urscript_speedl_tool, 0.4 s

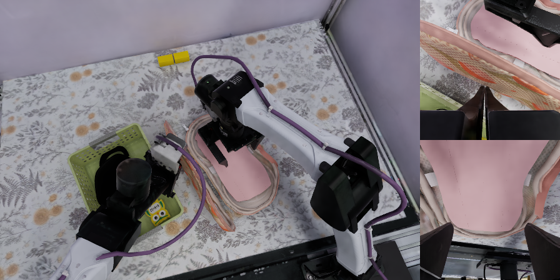R 71 682 211, 3 100 -4, 85 -1 53, 87. L -82 637 168, 44 53 72, 85 0 -52, 0. Camera 772, 0 94 34, 100 0 0

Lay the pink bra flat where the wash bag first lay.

speedl(in_tool([-0.009, -0.010, 0.086, 0.00, -0.01, 0.04]), a=5) # right
rq_move(2) # right
speedl(in_tool([0.000, 0.000, 0.000, 0.00, 0.00, 0.00]), a=5) # left
rq_move(255) # left
